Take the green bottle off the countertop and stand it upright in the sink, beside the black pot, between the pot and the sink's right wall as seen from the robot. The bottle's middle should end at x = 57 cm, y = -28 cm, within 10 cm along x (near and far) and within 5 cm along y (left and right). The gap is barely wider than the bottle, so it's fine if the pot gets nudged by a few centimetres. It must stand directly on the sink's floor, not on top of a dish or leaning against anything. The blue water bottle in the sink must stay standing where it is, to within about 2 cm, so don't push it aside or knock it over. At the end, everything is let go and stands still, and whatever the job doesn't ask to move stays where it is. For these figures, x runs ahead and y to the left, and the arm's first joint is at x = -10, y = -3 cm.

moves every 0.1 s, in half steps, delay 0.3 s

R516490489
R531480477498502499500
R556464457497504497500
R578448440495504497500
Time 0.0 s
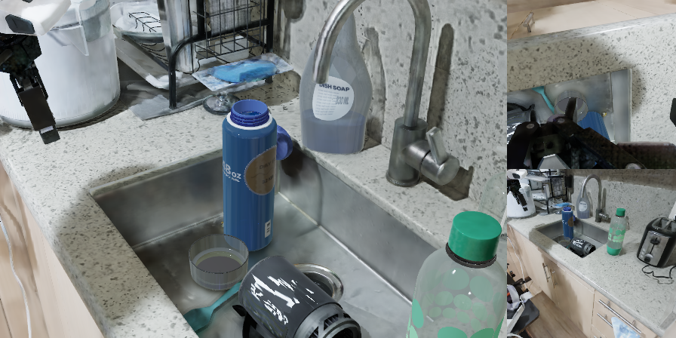C532 R428603442508596526456480588088e351498341

R605432416493506496500
R621422401493506496500
R633422391490506495500
R636424388490506495500
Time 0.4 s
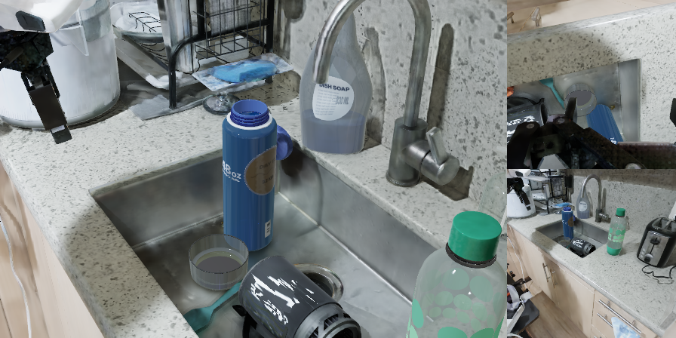C532 R436600437510596525459481589088e350498340

R639432389490506495500
R641440391489506497500
R646450392489506497500
R650458392487506499500
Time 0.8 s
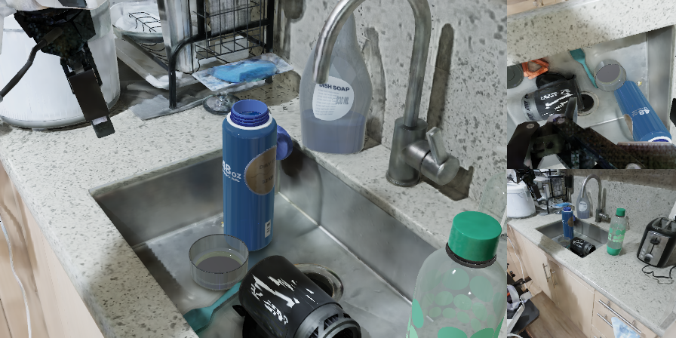C532 R455589421515596523464484592088e351498340

R654464391487506499500
R656468393487506499500
R658472392487506499500
R660476390487506499500
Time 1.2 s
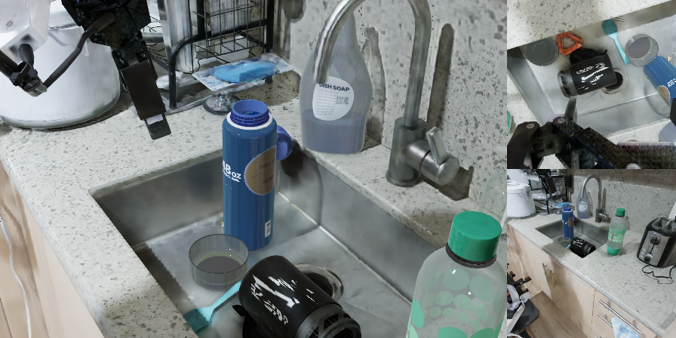C532 R475581404519596519469487594088e356498341

R660480390487506499500
R662484389485506500500
R662488389485506500500
R664490388487506499500
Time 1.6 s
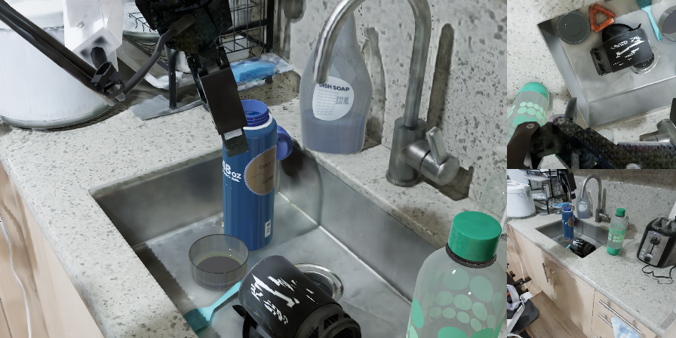C532 R497577388522596515474491596088e368498345

R656492397489504499500
R646494406491504498500
R625496427
R606496442
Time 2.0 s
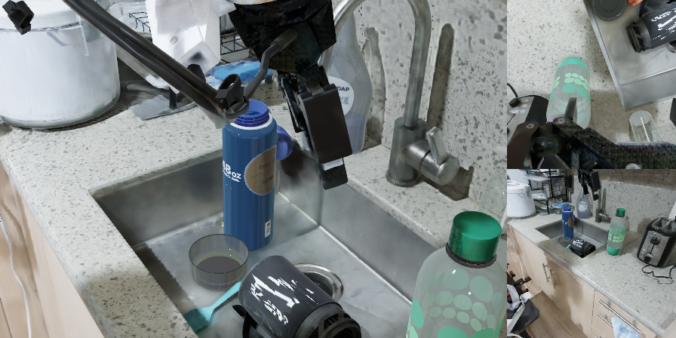C532 R518575370526596509480496598088e383500349

R579496463
R559494475
R538492489
R522490498
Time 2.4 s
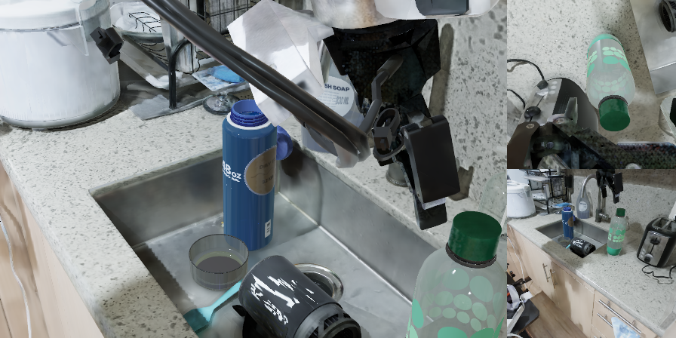C532 R535576358527596505483500598088e396505352

R513490501
R509490502
R506492500
R506492500
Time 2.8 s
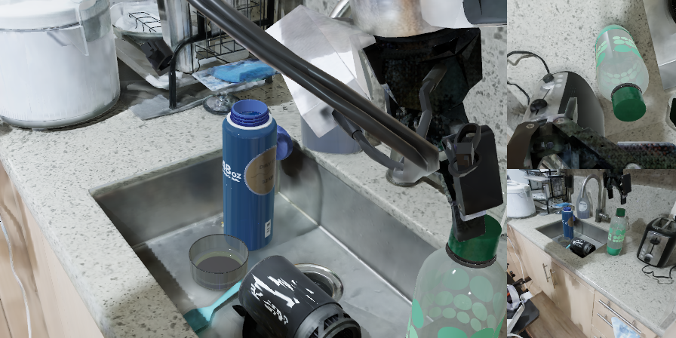C532 R540576355527596504483500598088e402508352

R506494498
R506498498
R504500499
hold
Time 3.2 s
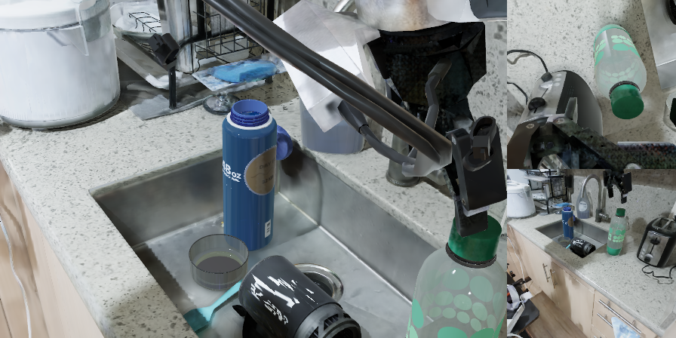C532 R540575356526596505481500598088e403509352

hold
hold
hold
hold
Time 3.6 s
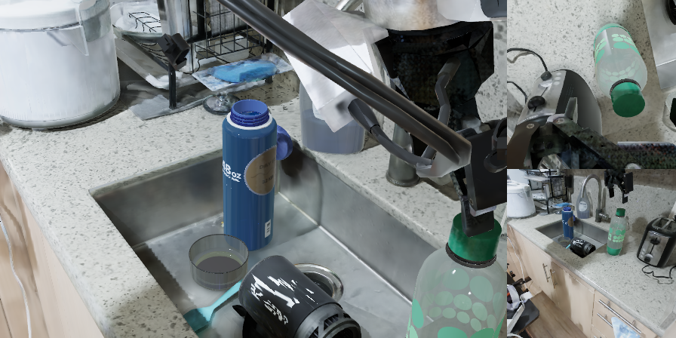C532 R541575356526596506481499598088e404509352

R506500507500502500480
R517500514499504498480
R530508525501506496484
R543518533500510494494
R548540538501514489500
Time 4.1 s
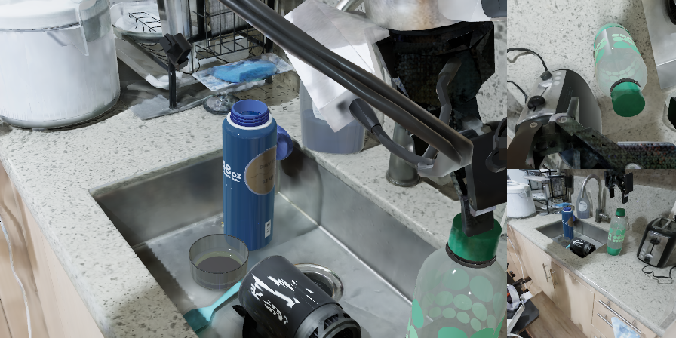C532 R541575356526596506481499598080e404510353

R553558539501516487500
R544568531502516485500
R533570522502516485500
R518560513503512489500
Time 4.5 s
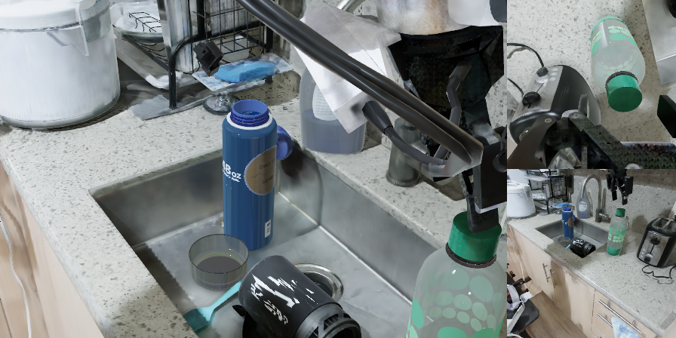C532 R545577359527596505482500598069e407512354

R507546510502510491500
R500528508502508493500
R499516511502506493500
R499508511502506493492
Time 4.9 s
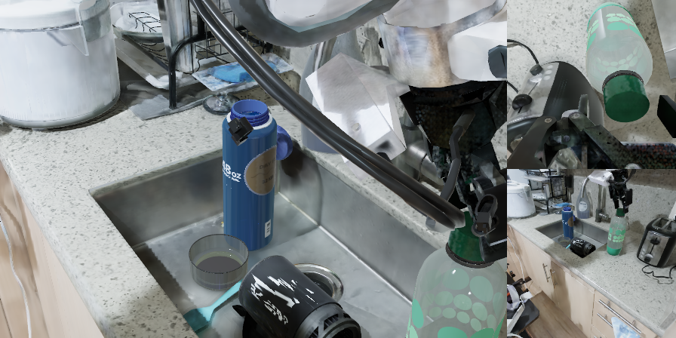C532 R550588361531595504487500599069e410514356

R499504511502506493492
R497502511503506495495
R497502511503506495500
R497502511503504495500
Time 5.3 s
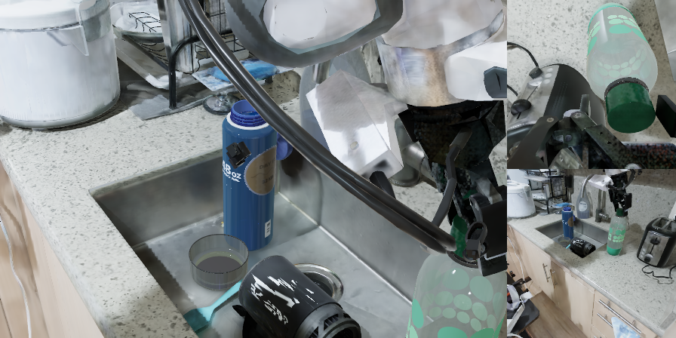C532 R550590361532595503487501599064e411515356

R497502511503504495500
R494500508
R493496504
R492494500
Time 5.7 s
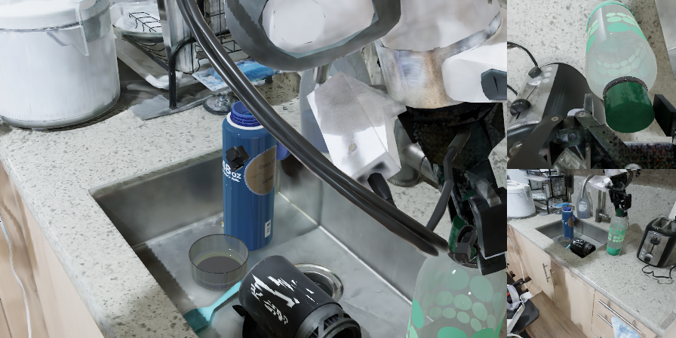C532 R551591362533594504489500599061e411515356

R493494498
R497496497500500500495
R499500498498500501495
hold
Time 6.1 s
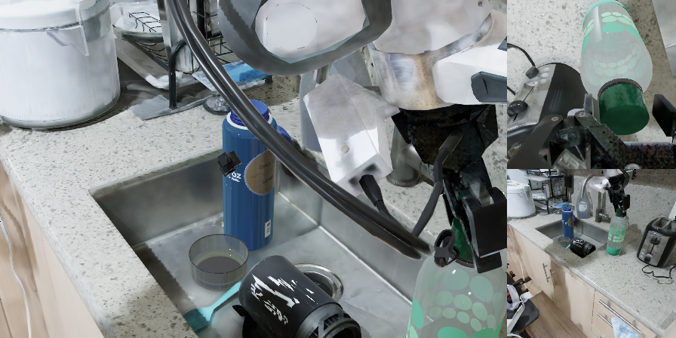C532 R550591363534594504490499599061e410514356

R502504499
R504502499
R503502497
R503502497
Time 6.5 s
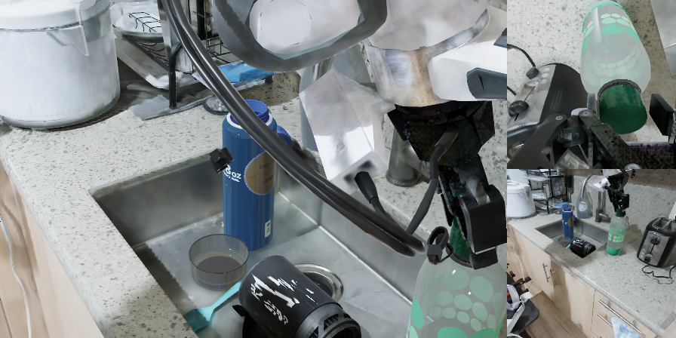C532 R550590363534594504490499599056e409513356

R503502497
R503502497
R504502499
R504502499500500500460
R504502499500500500460
R504502499500500500460
R504500499500500500460
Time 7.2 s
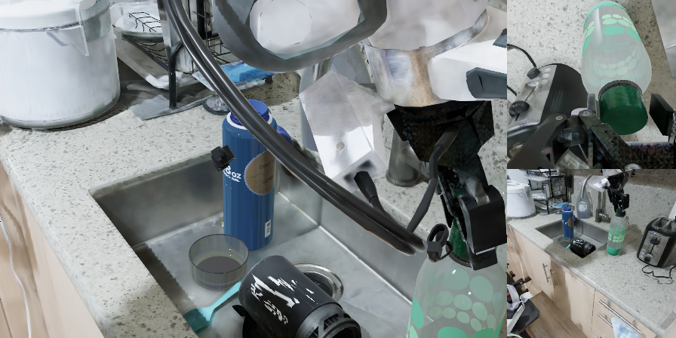C532 R550590362534594504490500599054e409513356

R504500499500500500460
R504502499500500500460
R504502499500500500460
hold
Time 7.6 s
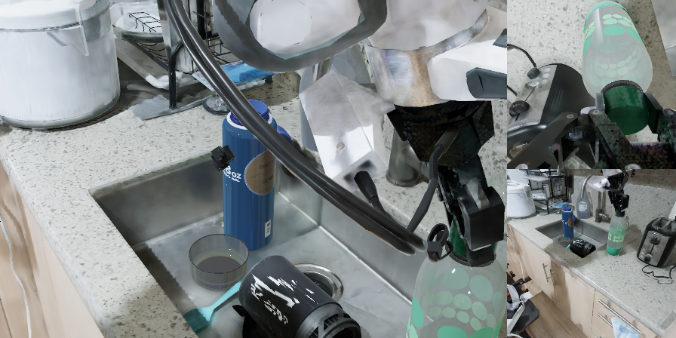C532 R550590362534594504490500599041e409513356

hold
hold
hold
hold
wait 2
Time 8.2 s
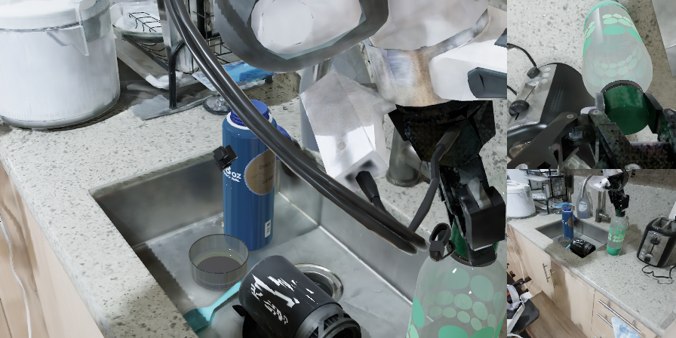C532 R550590363534594504490500599041e409513356

hold
R499490502
R498480507
R493470527
R489460549
R482458582
R475462607
R467472624
R464480627
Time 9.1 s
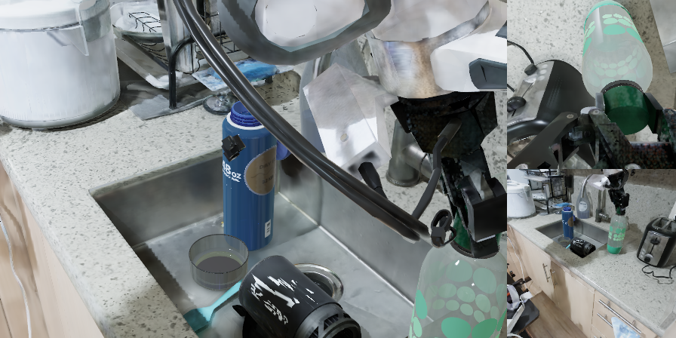C532 R551589366535594504490500600041e409514357

R463486619
R464488608
R471490587
R475492572
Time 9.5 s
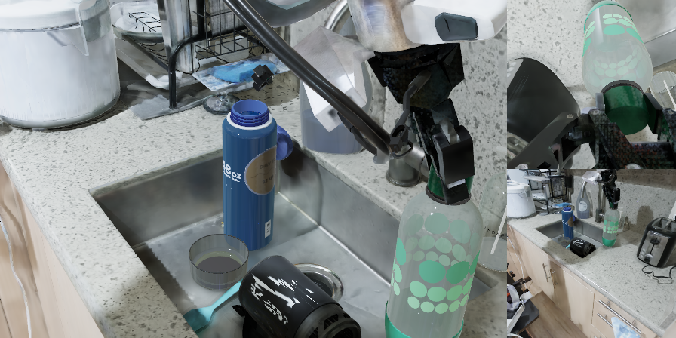C532 R548587384535594504490499599041e408514362

R481490549
R486486531
R490484515
R491482507
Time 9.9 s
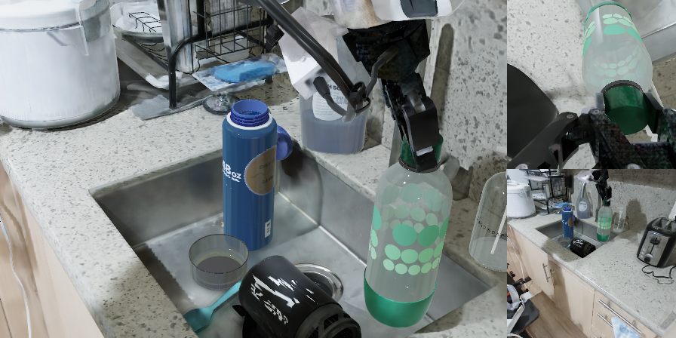C532 R545588399535594505490499599041e407514365

R490482503
R490482503
R490484503
R490488503
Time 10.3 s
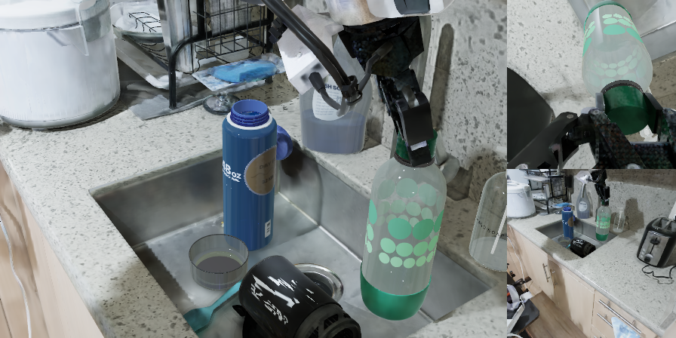C532 R545589401535594504490499599041e407514366

R492492500
R491496498
R493496498
R493498498
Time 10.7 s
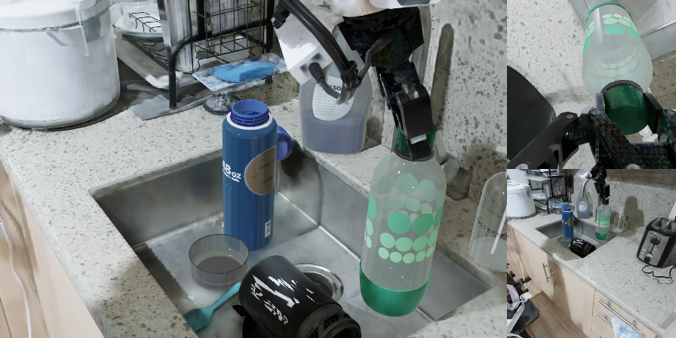C532 R544587402535594504490500600041e407514367

R495500497
R496502499
R496502499
R496504499
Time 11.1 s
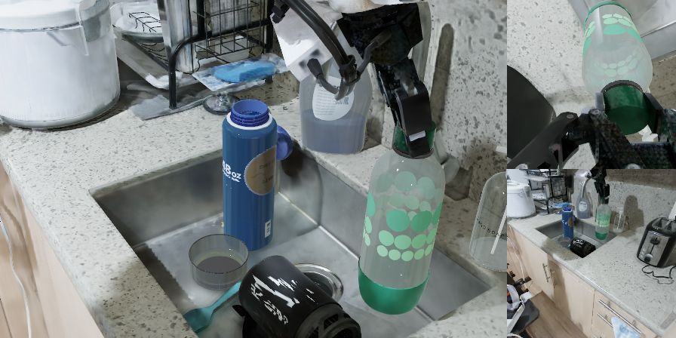C532 R544586402534594504490500600041e407514366

R496502499
hold
hold
hold
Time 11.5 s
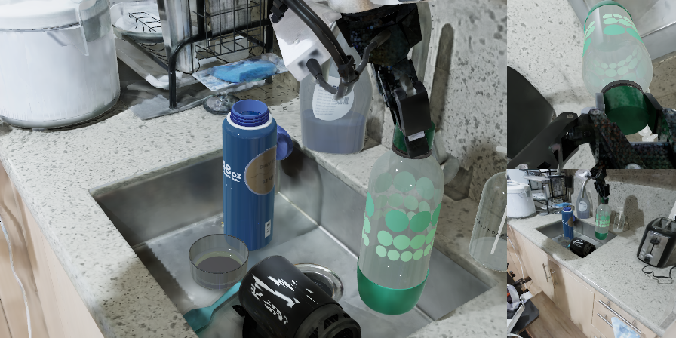C532 R544586402534594504490500600041e407514366

hold
hold
hold
R507518502
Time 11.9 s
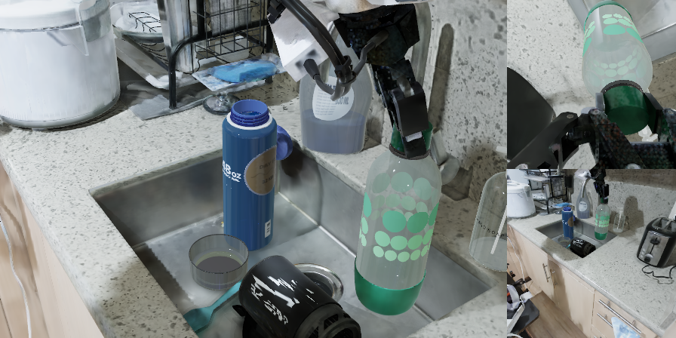C532 R543587401534594504490500600041e406514366

R509534504
R517554510499500496490
R528568517
R540582524500500494490
R548592528
R546602524
R541608519
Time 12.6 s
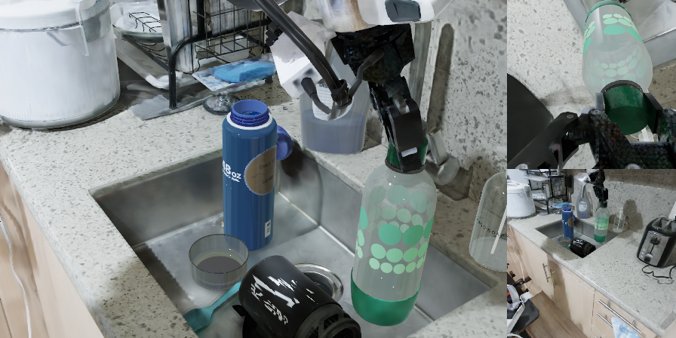C532 R543593402534594503490500599041e407515367

R535604515
R528598511
R523588508
R521578507
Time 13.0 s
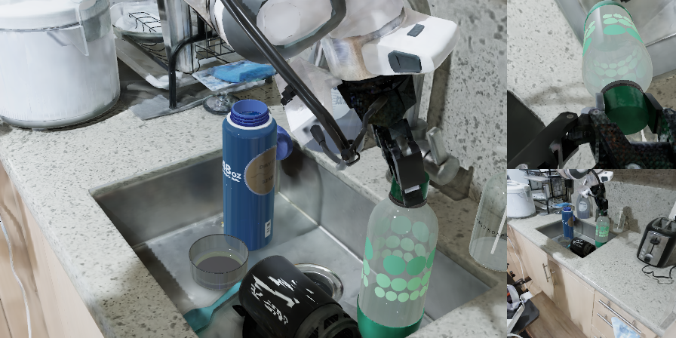C532 R546607405534594502489502599041e412519370

R518568505
R518560505505500496490
R518550503505500496490
R518542503505502496490
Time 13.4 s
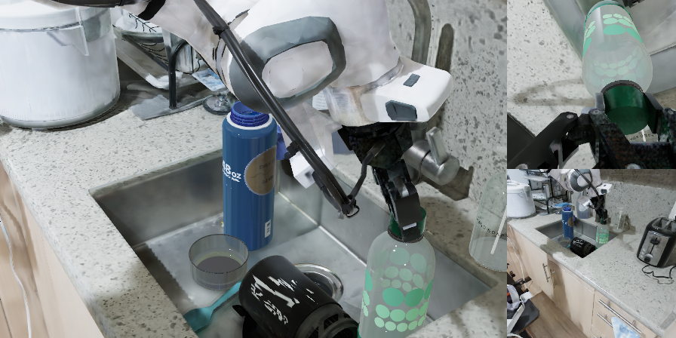C532 R547620405535594501489503599041e416524372

R518530503506502498490
R518522503506502498490
R518516505506502498490
R518512505507502496490
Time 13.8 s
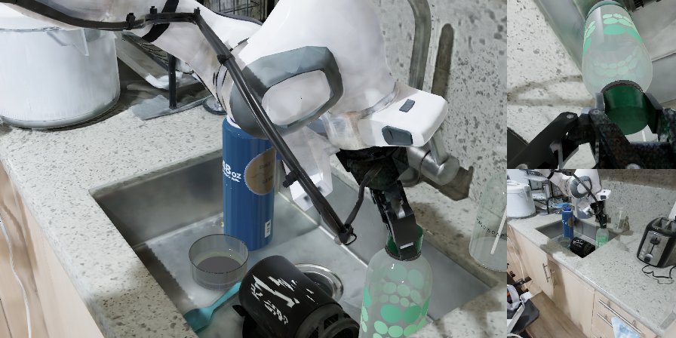C532 R547626405535594501489503599041e418526373

R518510505507502496490
R518512505506502498490
R516512504506502498490
R516512504506502498490
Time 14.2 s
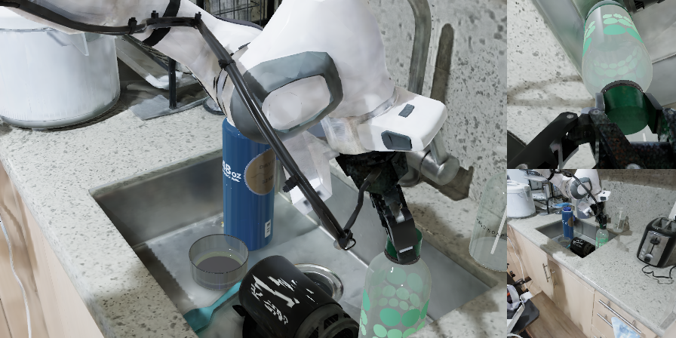C532 R547627405535594501489503599041e418526373

R518510503506502498490
R516508504
R512502505
R507502504
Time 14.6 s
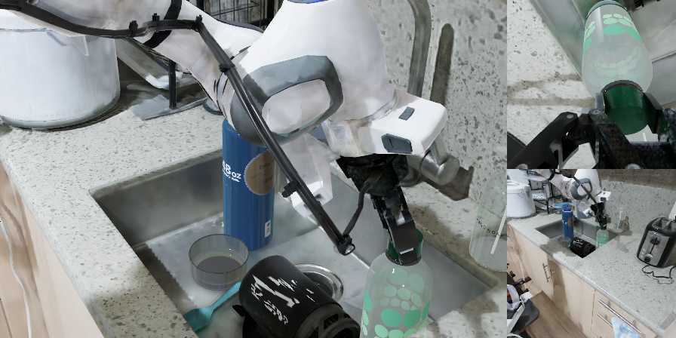C532 R547628405535594502490502599041e418527373

R503502503
hold
hold
hold
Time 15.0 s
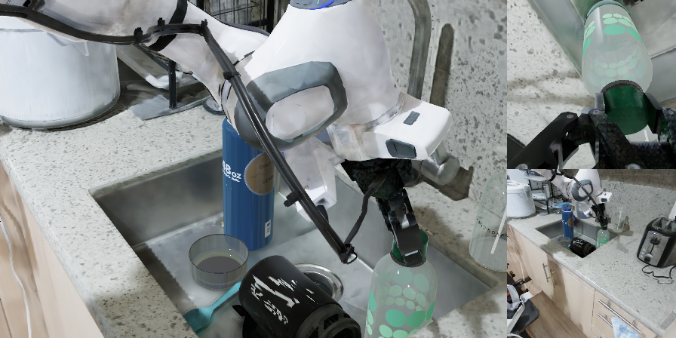C532 R549628405536593503491500600041e419528373

hold
R498502499500498500522
R498502499500498500522
R498502499500498500522
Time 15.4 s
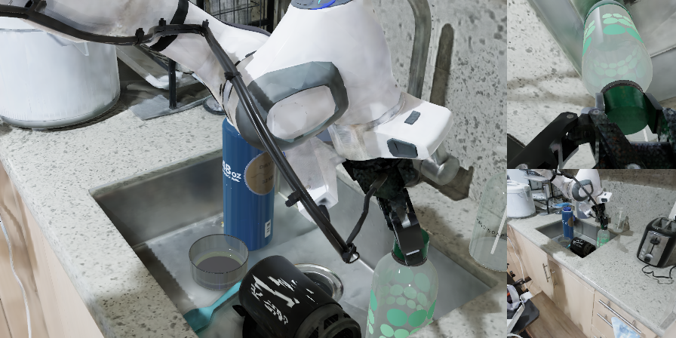C532 R549628406536593503491500600041e419528373

R498500499500500500515
R499498498500500500506
hold
hold
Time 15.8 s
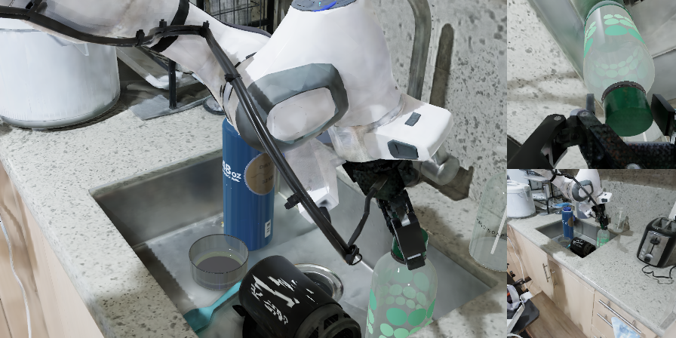C532 R549629406536593503490500599061e420528373

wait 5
R496484501500500500524
R496470501500500500524
R487446499500500500521
R479426498499500502512
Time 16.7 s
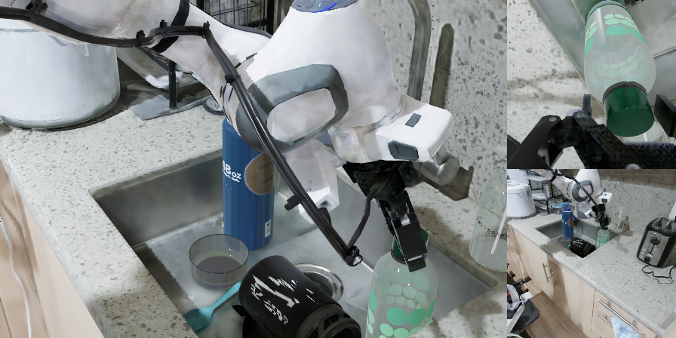C532 R549629406536593503490500599065e420528373

R461406495
R443396491497500505500
R435402490495500506500
R427414484493500506500
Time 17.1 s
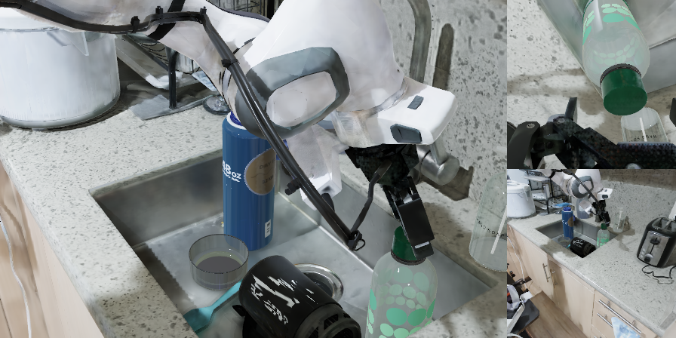C532 R550622406538592505490499599088e418526372

R432440480491500507500
R441460477491502507500
R455482475491504507500
R466498476491504507500
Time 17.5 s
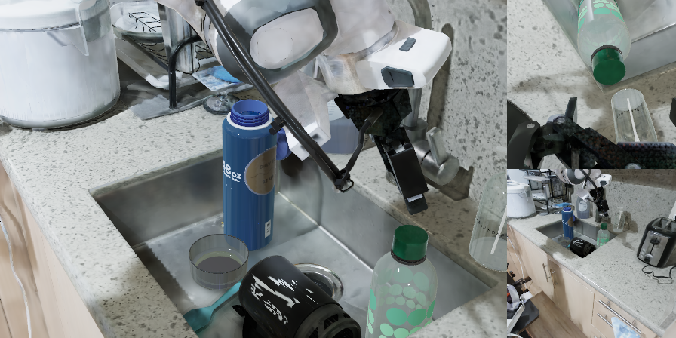C532 R546606408538592507488497599088e411519370

R472506477491504505500
R477508479491504505500
R478506481491504505500
R480502481493504504500
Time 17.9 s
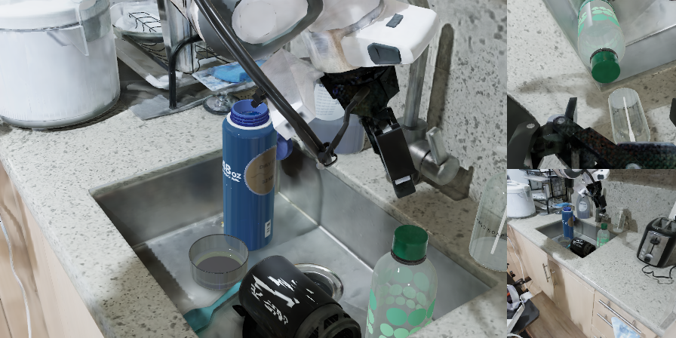C532 R542602407538592507488497599088e408515368

R481500485495504504500
R487498489497504503500
R492498494
R496500499
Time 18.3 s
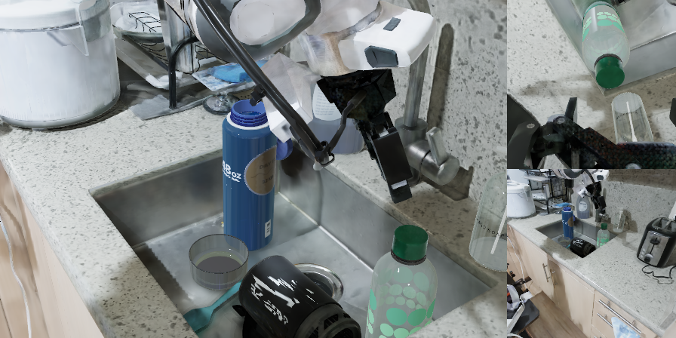C532 R541603406536593505488499599088e407515368

hold
hold
hold
R504500501
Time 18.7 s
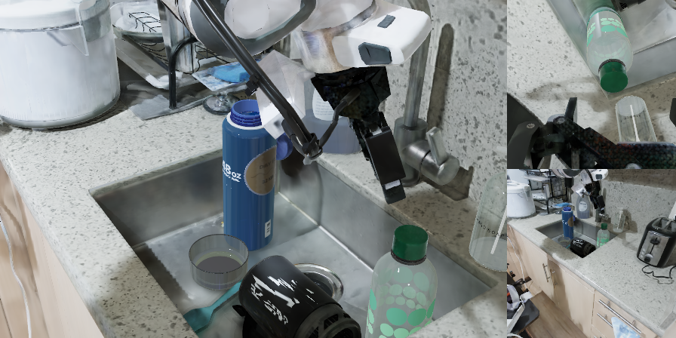C532 R539602405535593503489501599088e406514368

R504500501
R504500501
R504500501
R504500501
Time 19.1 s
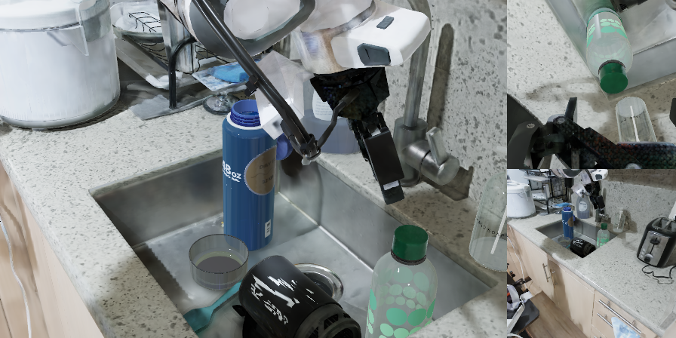C532 R539603405535593503490500599088e406514368

R504500501
R504500501
R504500501
R504500501
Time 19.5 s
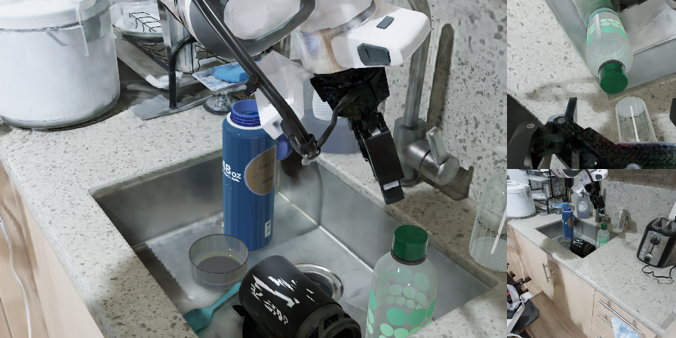C532 R539603405535593503490500599088e406514368

R504500501
R504500501
R504500501
R504500501
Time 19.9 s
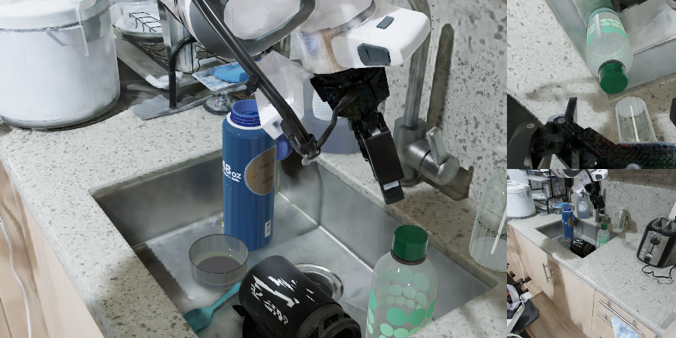C532 R539603405535593503490500599088e406514368

R504500501
R504502501
done
